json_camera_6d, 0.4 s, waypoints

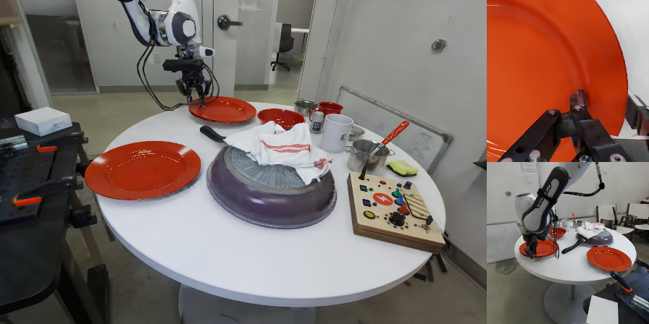R -182 -226 995, 3 86 51, -97 -9 21, 40. Camera 365, 7 -85 -52
{"arm": {"position": [-0.182, -0.226, 0.995], "rotation": [-0.225, 0.503, -0.835, -0.974, -0.089, 0.209], "gripper": 0.040}}

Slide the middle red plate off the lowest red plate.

{"arm": {"position": [-0.212, -0.242, 0.981], "rotation": [-0.221, 0.489, -0.844, -0.975, -0.097, 0.199], "gripper": 0.000}}
